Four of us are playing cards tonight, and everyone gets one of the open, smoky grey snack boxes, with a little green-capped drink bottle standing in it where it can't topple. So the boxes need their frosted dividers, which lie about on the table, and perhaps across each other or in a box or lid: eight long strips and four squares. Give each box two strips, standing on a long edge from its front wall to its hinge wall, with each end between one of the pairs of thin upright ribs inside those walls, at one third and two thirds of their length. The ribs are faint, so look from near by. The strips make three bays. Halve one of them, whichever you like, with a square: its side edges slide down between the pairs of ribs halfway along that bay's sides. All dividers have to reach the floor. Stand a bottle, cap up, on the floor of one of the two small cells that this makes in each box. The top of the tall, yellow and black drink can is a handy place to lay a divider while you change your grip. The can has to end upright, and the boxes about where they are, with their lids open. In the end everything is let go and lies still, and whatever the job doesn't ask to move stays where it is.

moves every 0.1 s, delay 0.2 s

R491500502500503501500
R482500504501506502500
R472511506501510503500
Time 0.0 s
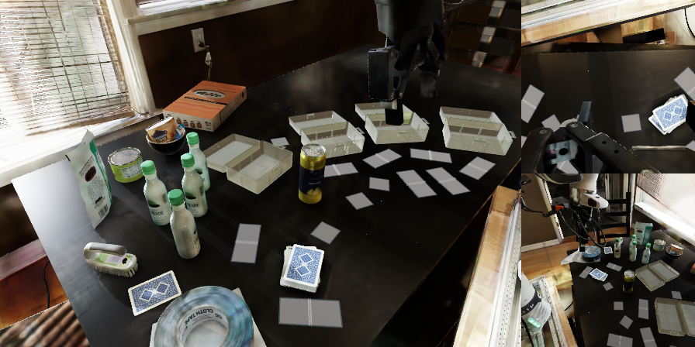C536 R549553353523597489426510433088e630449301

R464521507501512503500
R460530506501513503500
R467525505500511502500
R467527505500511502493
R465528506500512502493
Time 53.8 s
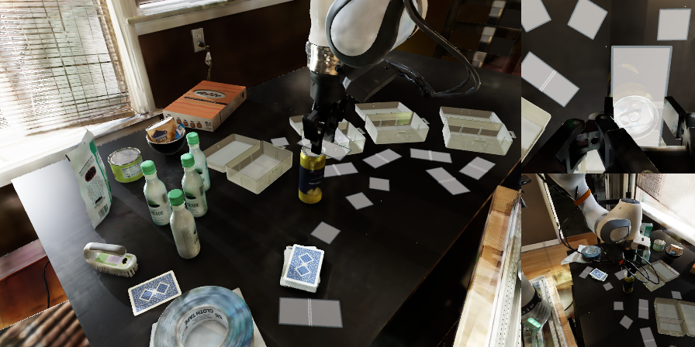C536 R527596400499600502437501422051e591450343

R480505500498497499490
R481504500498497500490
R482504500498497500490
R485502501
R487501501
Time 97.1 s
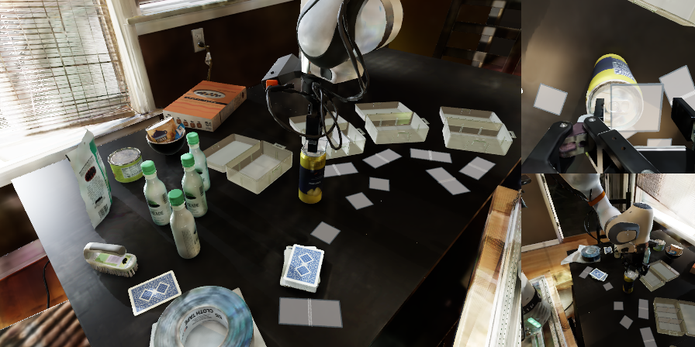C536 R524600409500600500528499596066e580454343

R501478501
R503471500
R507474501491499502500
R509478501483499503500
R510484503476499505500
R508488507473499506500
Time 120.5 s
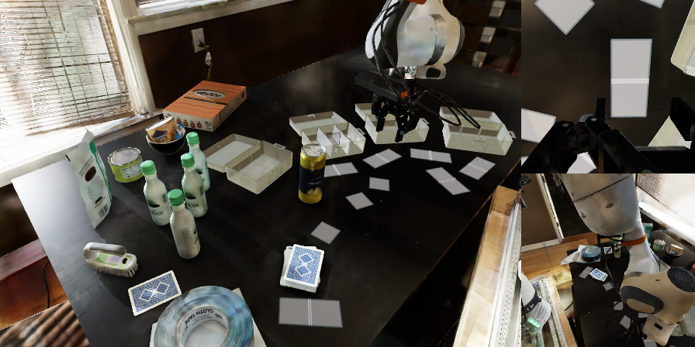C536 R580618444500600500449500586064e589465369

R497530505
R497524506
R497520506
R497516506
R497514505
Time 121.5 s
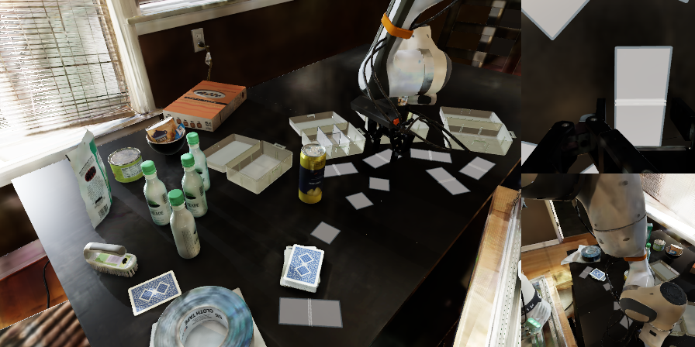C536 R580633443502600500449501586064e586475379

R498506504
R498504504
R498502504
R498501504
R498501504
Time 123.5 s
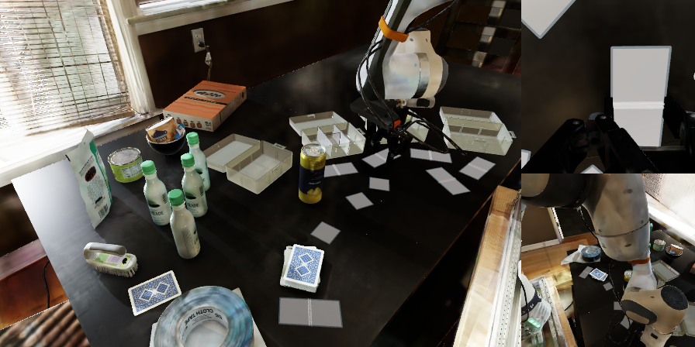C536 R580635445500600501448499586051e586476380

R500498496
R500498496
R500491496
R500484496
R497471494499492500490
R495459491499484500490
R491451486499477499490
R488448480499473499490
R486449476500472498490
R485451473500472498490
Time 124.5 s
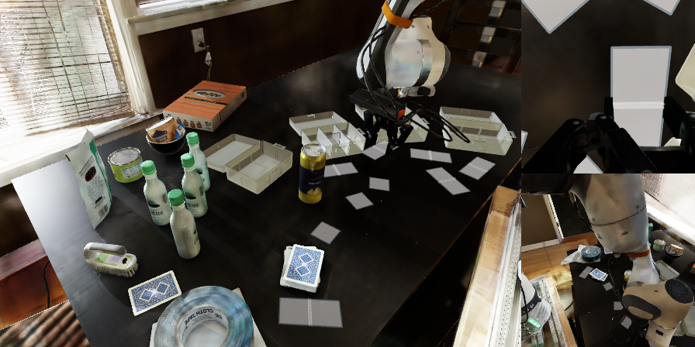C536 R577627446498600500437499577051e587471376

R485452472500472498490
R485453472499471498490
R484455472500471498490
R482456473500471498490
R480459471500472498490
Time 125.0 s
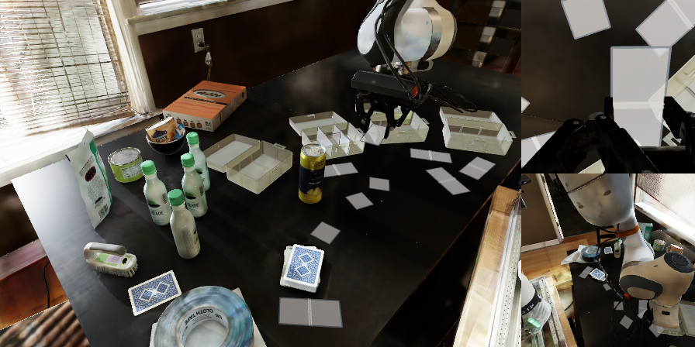C536 R569611440498600500414498551051e590461364

R478462470500472498490
R476466468500472498490
R475470467500471498490
R473476466501471498490
R472481466501471497490
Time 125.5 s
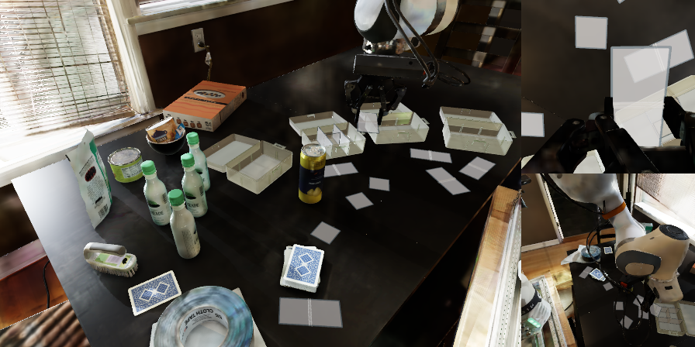C536 R559598432498600499402498519051e593454354

R472488465501472497490
R471492466501472497490
R471495467501472498490
R471496468501471498490
R471497468501471498490
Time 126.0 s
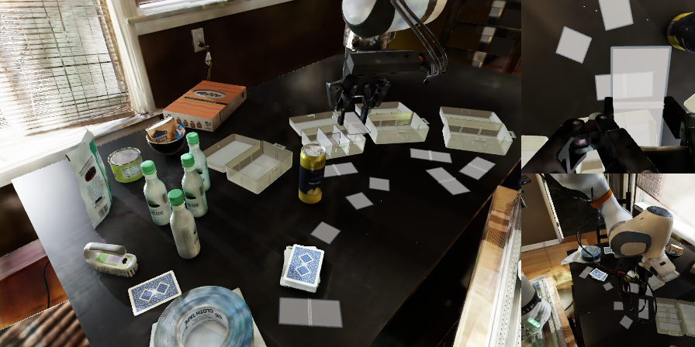C536 R546594421498600499401498483051e593451347

R471496469501472498490
R470496469502472498490
R471496470502472498490
R481496479502479498490
R484497482502481498490
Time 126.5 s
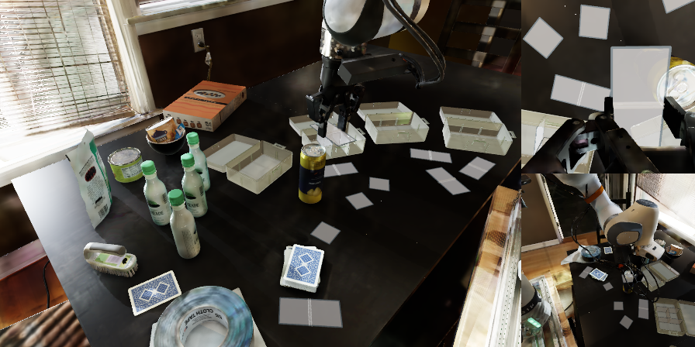C536 R532594410498600498413497450051e591451344

R487498485502483498490
R486498486502484498490
R488498488502487498490
R491502491502488498490
R494505494502489498490
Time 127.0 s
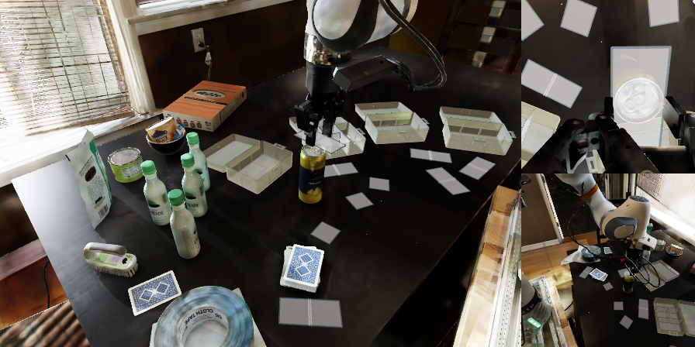C536 R524593403498600498426497432051e589451343

R495507497502490498490
R495509498502491498490
R495510498502491498490
R493511499502491499490
R492511500502491499490
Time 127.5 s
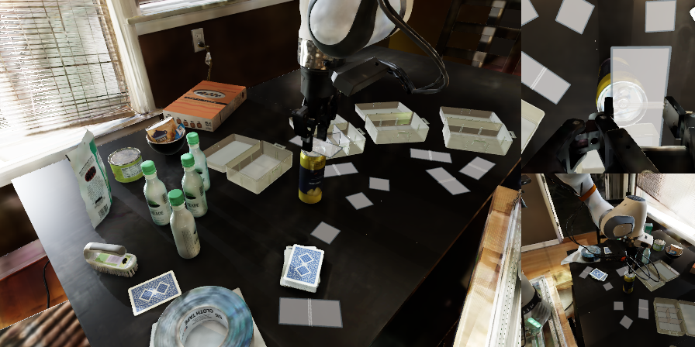C536 R522595400499600498435498424051e588451343

R492509502503493500490
R492506504503496500490
R493504505503497500490
R494503505503498500490
R494503505503498500490
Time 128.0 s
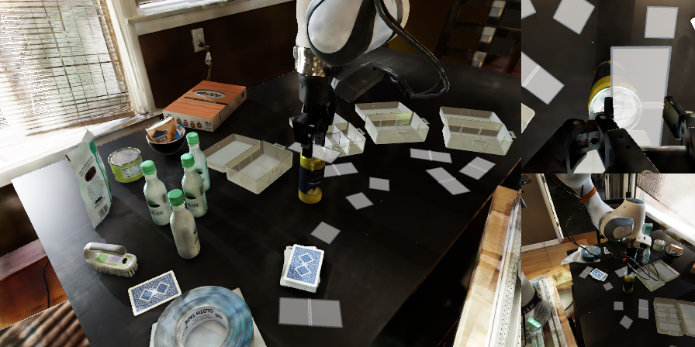C536 R522597398500600497440498420051e587452344

R494503505503498500490
R495503504
R497502503
R499501503
R501500502
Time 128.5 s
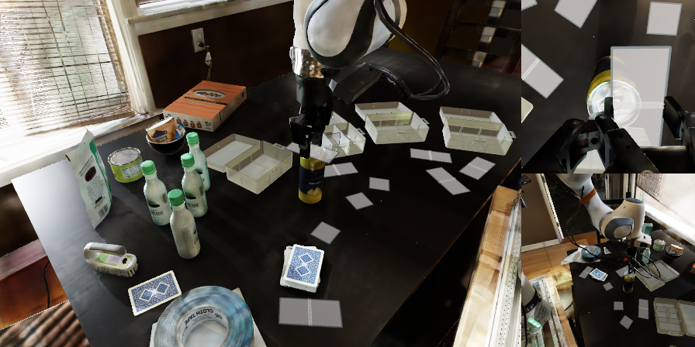C536 R520597399500600499443499418051e586452344

R501500502
hold
hold
hold
hold
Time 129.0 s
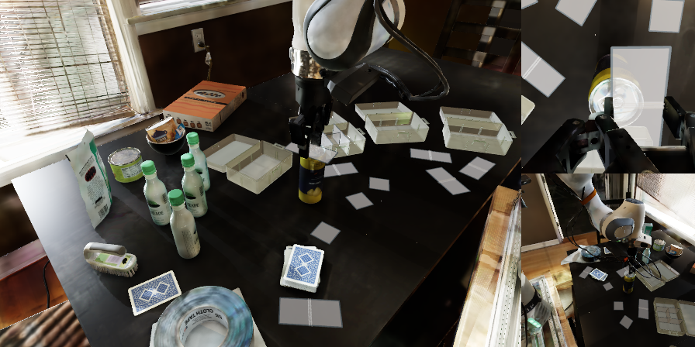C536 R520598399500600500442500419051e585453345

R498503500
R496506501
R496506501
R497505501
R499503501500500500518
R499502501500500500518
R500500500500500500518
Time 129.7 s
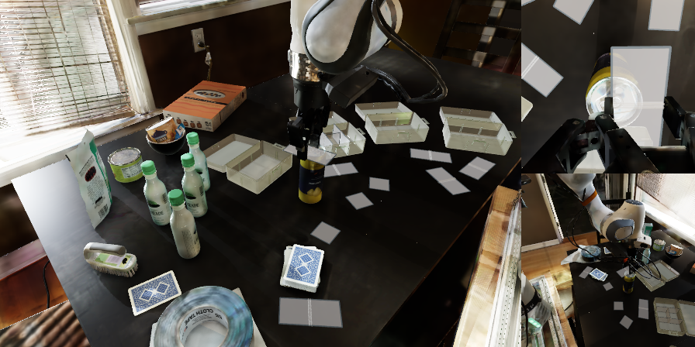C536 R519599399500600500442500419051e584453346

R500500500500500500512
hold
hold
hold
hold
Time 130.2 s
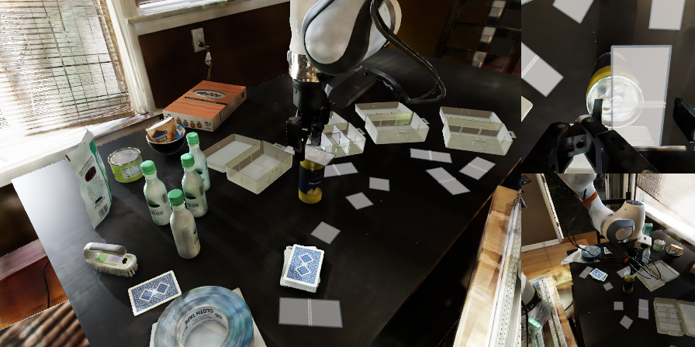C536 R519599400500600500442500419069e584453346

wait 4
R500493499
R500486499
R500478498
R500471496
R500473492506500494500
R499478488512501489500
R499485486517501485500
R499489485519501483500
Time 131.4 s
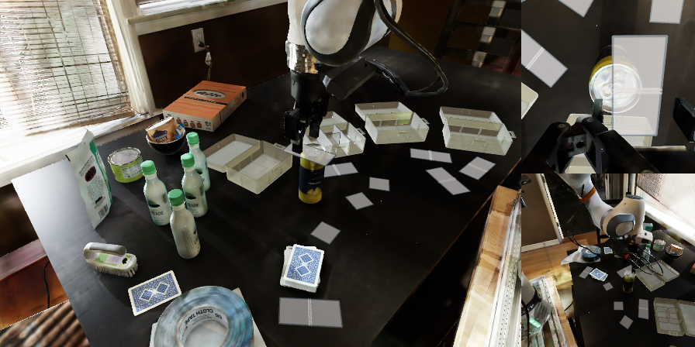C536 R518594401501600504442504419069e585452343

R501491488520501483494
R502491492521502483494
R501491495521502482491
R499493496522502482500
R497495497522502482492
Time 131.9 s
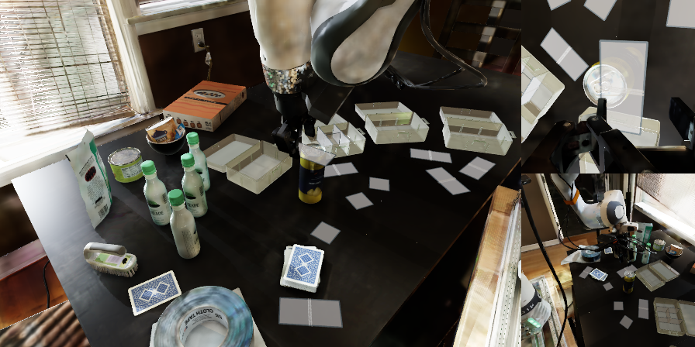C536 R516592395519594529446535423062e583452338

R496498496522502482500
R495500496522502482493
R495501495522502482500
R495504496522501481492
R495506496522501481500
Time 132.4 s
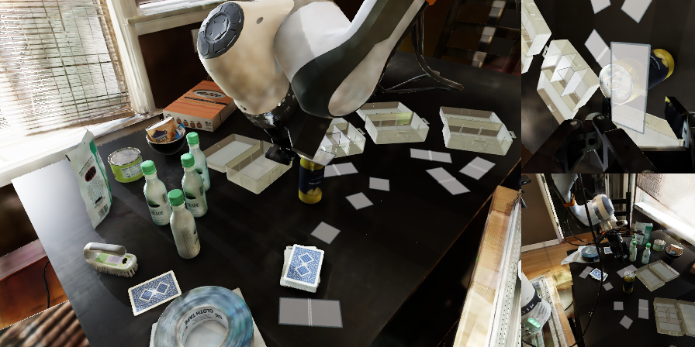C536 R515590393536576554455565438052e573456336

R496508497522502481492
R497510498522502482500
R498510500522502482494
R499510501521502483500
R499507502517502486500
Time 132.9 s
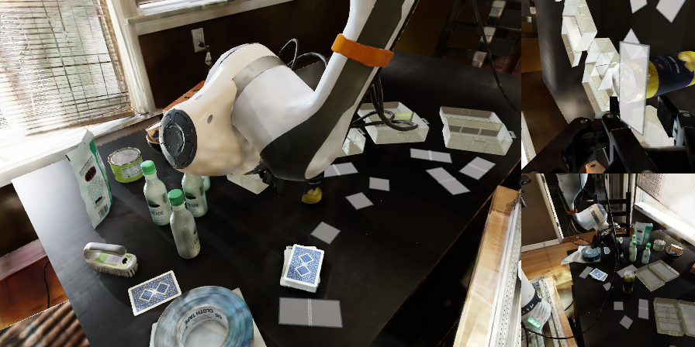C536 R514592391549549572471587460041e557466334

R499506502516502486500
R500504502517503485500
R500502502515503487500
R500502500510503490500
R500501499505502493500
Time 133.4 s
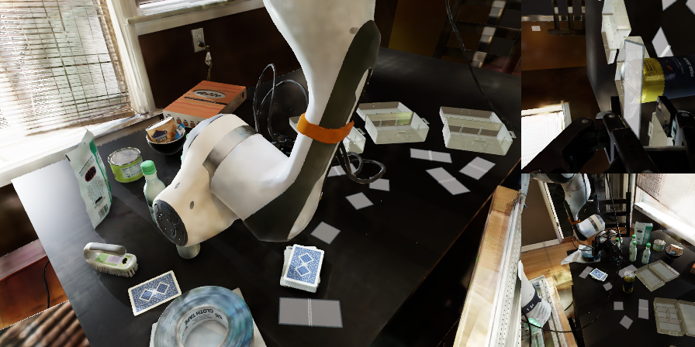C536 R514595392555524580485597481040e544479332

R501497499502503496500
R502493500501503497500
R503492499501503497500
R504493498500502497500
R504496497500502497500
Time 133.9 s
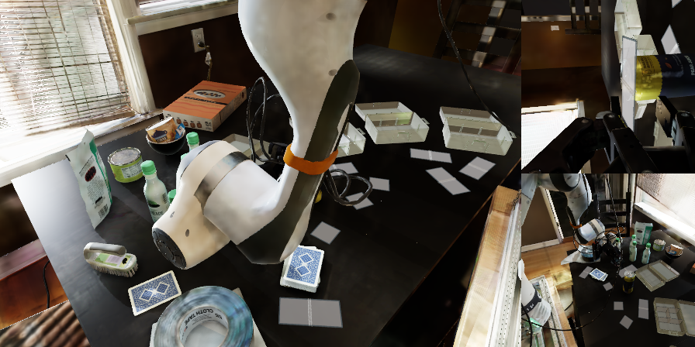C536 R513597392556517581489599487040e540486330

R504498497499502497500
R503500497498502498500
R502501496
R501502496
R501502497
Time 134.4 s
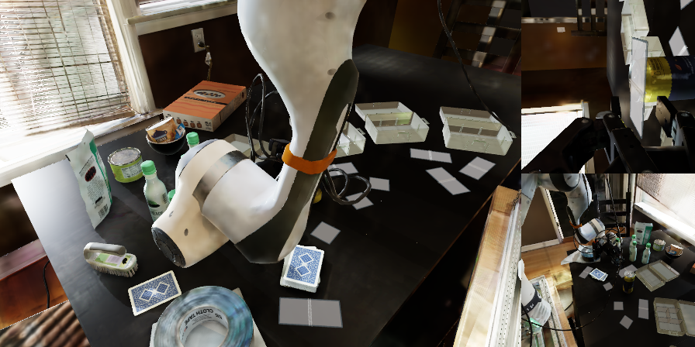C536 R513595392557514581491599489040e540486330

R501501498
hold
hold
hold
hold
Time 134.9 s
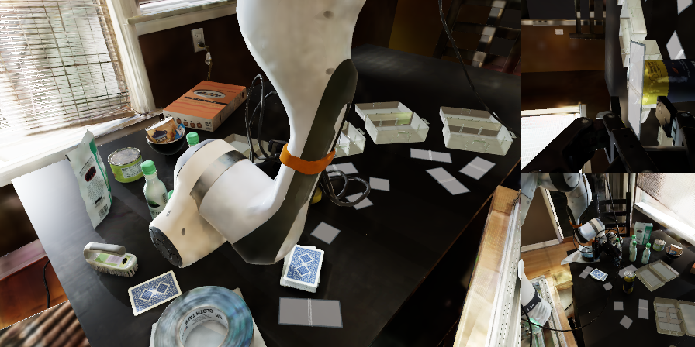C536 R514596391558515580491599488040e540486331

R506502508
R511504514
R514505518
R515505519
R511504516
R506503512500496501500
R502503509500495501460
R500503507500495502460
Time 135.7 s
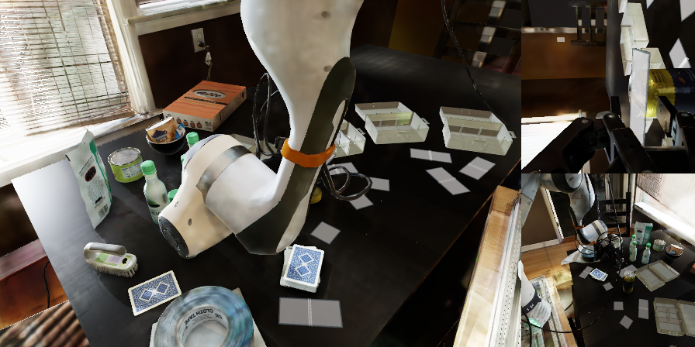C536 R518596395561514578492599488040e540486333

R499502507500495502463
R499502507500495502473
R499502507500495502483
R500502506500495502493
R500501504500497502495
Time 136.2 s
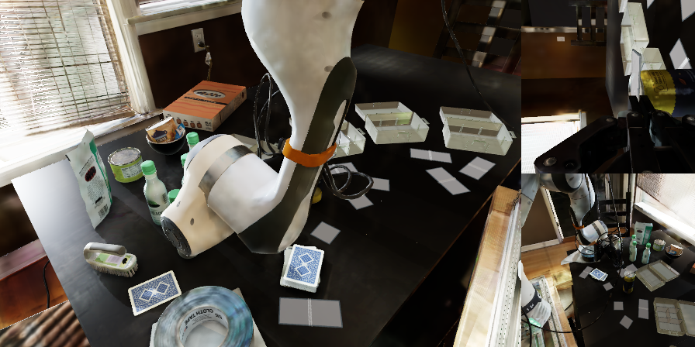C536 R518597396561514578493599488006e540486333

R500501502500498502495
R500501500500499502495
hold
hold
hold
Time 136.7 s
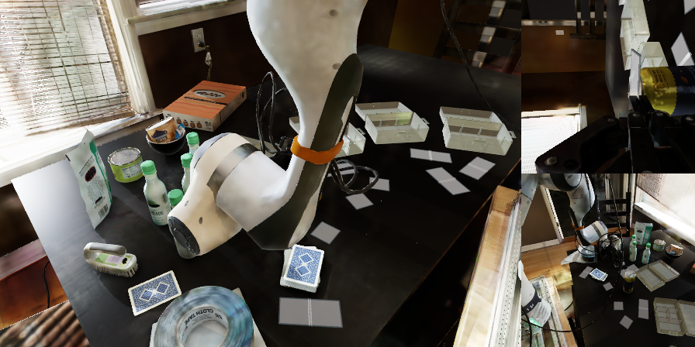C536 R518597397558515580492599488005e541485333

hold
R500495500
R500489500
R512483506496503502495
R525476512493505505495
R532474515491507506495
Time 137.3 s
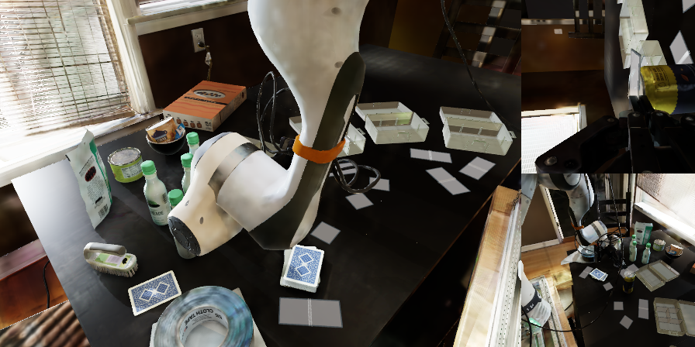C536 R518597397557516580491599487005e542484333

R541475518489508507495
R547479519488509507495
R551482518488509507495
R543486512490508505495
R542487511490508505495
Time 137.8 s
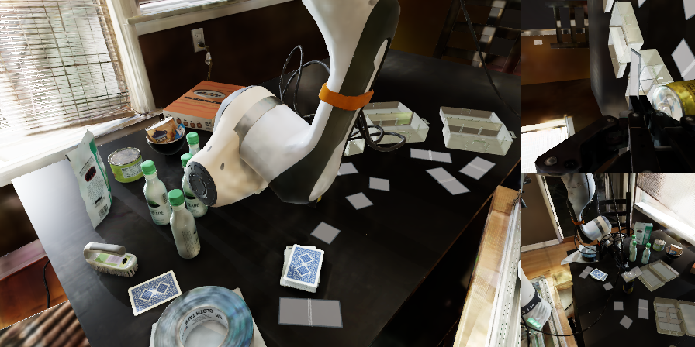C536 R528592405559529575480596479005e551473337

R542487512489508505495
R545487514488508506495
R539487512490508505495
R541487513490508506495
R541488514490508507495
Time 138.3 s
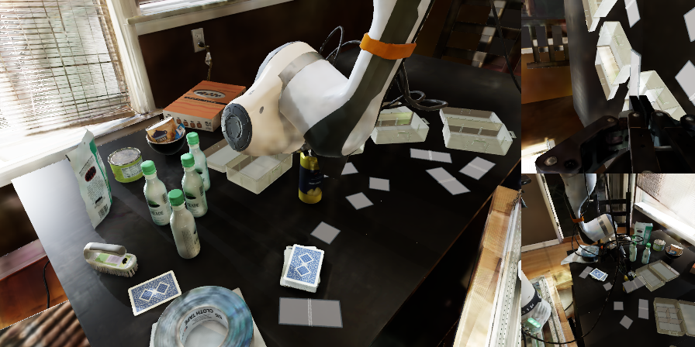C536 R542590411562542567470591471005e563463341

R545489515489508507495
R538489513491507506495
R539489514491507506495
R540489515491507507495
R543490518490507508495
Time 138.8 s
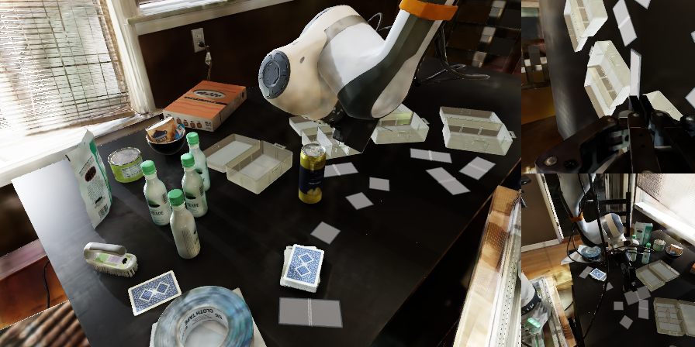C536 R556589418562555557458584465005e575456342

R537490515491506506495
R539490517491506506495
R539491517492506507495
R543493519491507508495
R537493516492506507495
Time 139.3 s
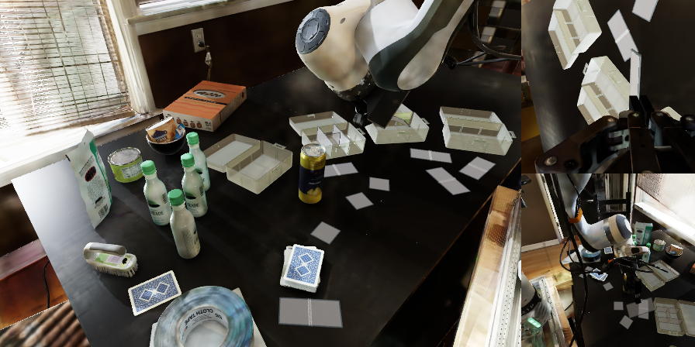C536 R569588424559566547446575461005e586452343

R539493517492507507495
R540493517492507508495
R543494519491507509495
R537494516492506507495
R539495517493506507495
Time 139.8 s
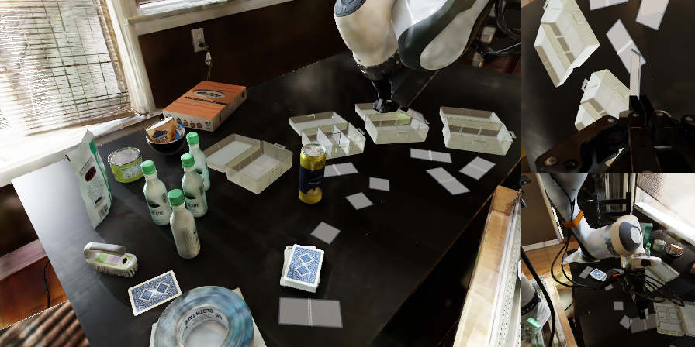C536 R582588431553576537435565460005e594450344

R539497518493506508495
R542499520492507509495
R537498518493506507495
R538499521493506507495
R539500523493506508495
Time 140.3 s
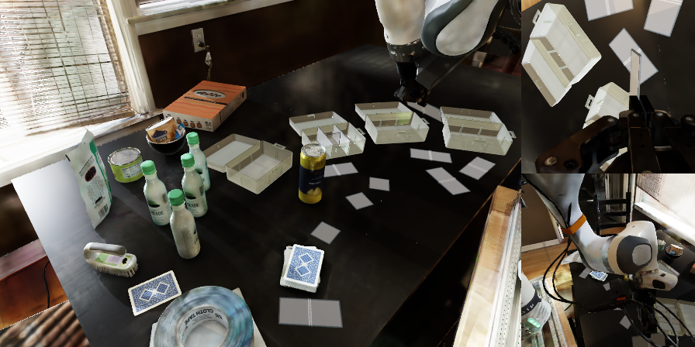C536 R596589437545585527424552461005e599449345

R542503527493506509495
R537503525494505507495
R539507527494505507495
R539511527493505508495
R542514530492506509495
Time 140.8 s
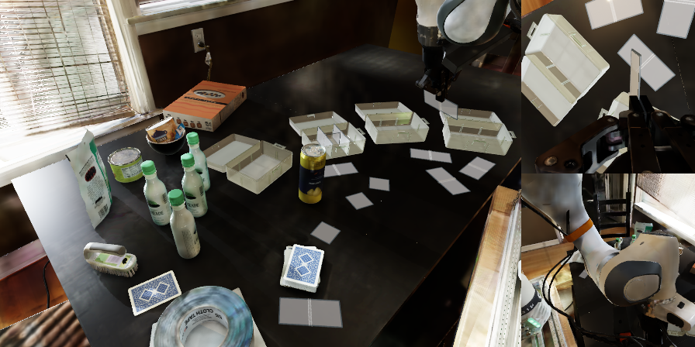C536 R609589443535592518415540464005e603450348

R537513527493504507495
R537515528494504507495
R534518527494504508495
R536520528493505510495
R530518525494503509495
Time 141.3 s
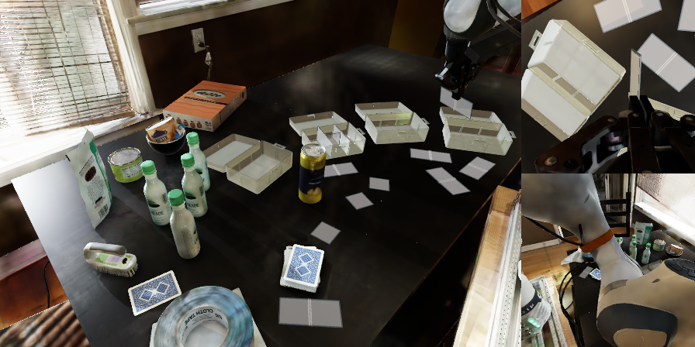C536 R623591450525596511409527470005e605453355

R531520526494503510495
R529522526493504511495
R527523525493504512495
R525522523492503511495
R517523519493502510495
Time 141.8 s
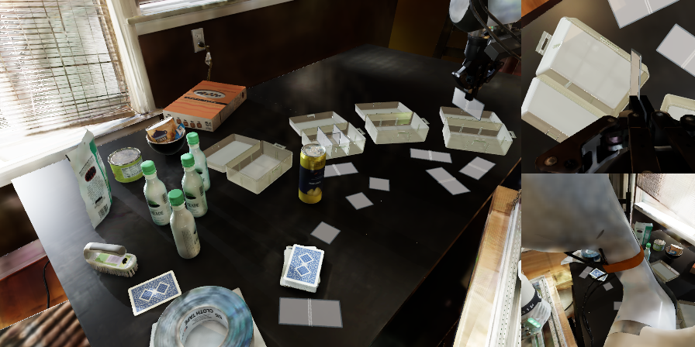C536 R636596457515599508404516476005e609457364

R508523515493501509495
R501523512494500509495
R497521509494500508495
R495518508494500508495
R495516507494500507495
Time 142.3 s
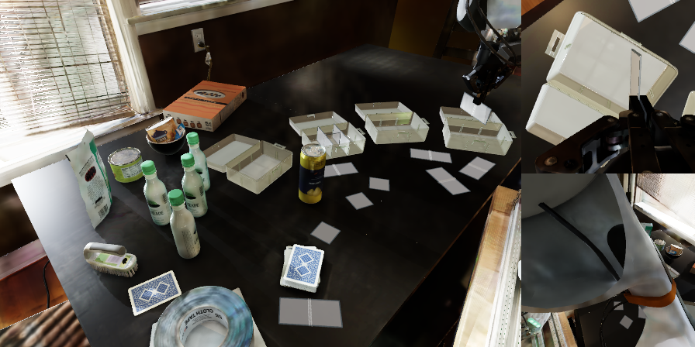C536 R645602462508600505402509480005e613463371

R495514507495499507495
R495514507495499507495
R495514506495499507495
R494512505495499507495
R495510505495499506495
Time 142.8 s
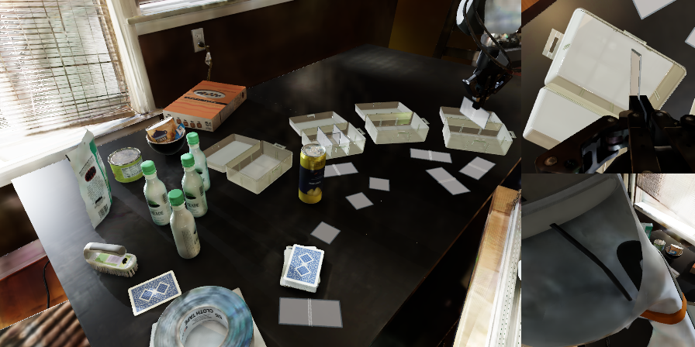C536 R646606463506600504402506482005e615466375

R500500500500500500495
R500500500
R497496497
R496497496
R494497496
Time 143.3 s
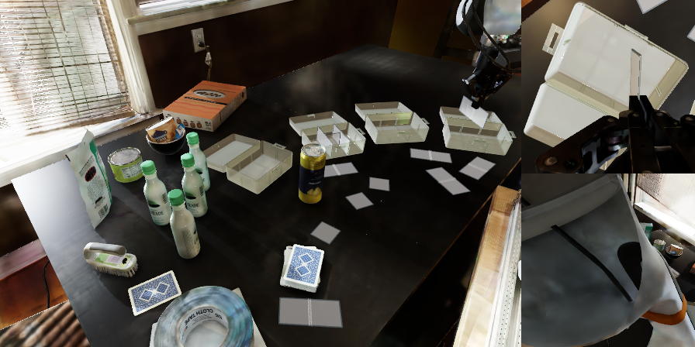C536 R647606464506600506402507482005e615466375

R494498496
R494499495
R494500495
R494500495
R495499496
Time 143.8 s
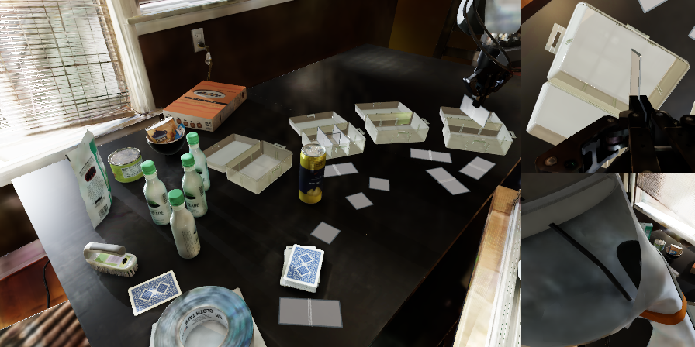C536 R647605464506600507402507482005e615466374

R497499496
R498499497
hold
hold
hold
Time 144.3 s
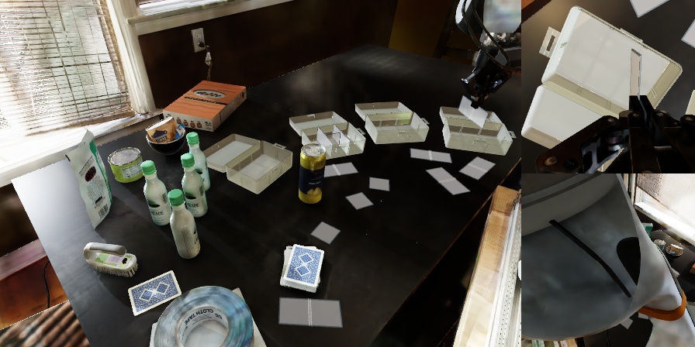C536 R645605463505600505402506482005e615465374

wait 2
R502502501e498502503
R502507500498500501495e490507508
R502510500496500503495e480512514
R498512504496499505495e470518520
R495511512497498505495e466522522
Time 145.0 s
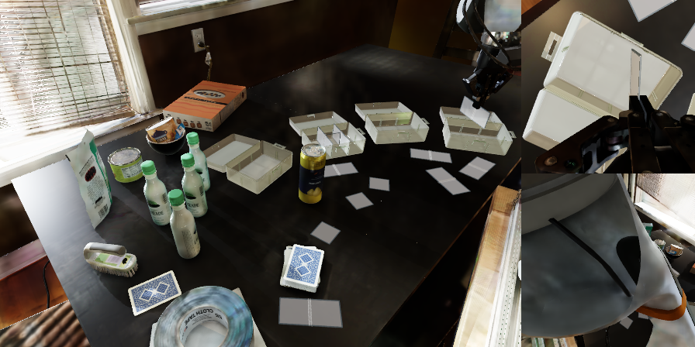C536 R646605461505600503402506483005e613465374

R496510518499497504495e470522521
R498509518501497502495e479519518
R501508515501497501495
R503508512
R504507510
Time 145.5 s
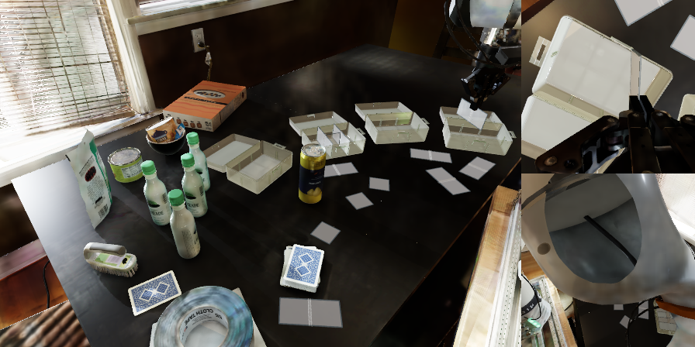C536 R644606462501600499401500483005e605468377

R503506510
R502506509
R502506508
R501505506
R500503503
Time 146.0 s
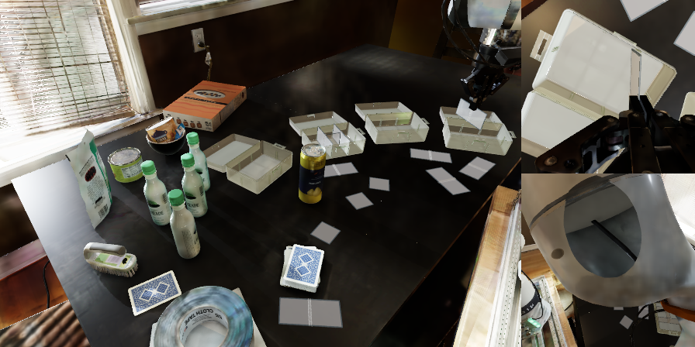C536 R644607463500600499402500482005e604470379

hold
hold
R500498499
R500498499
R500498498
